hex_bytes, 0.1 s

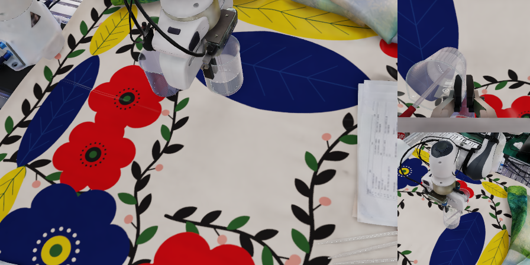R -92 663 555, 3 100 7, -45 8 -89, 5. Camera 787, -15 84 53, 98 17 0

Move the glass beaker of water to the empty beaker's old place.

82184A7E7800800800FFF
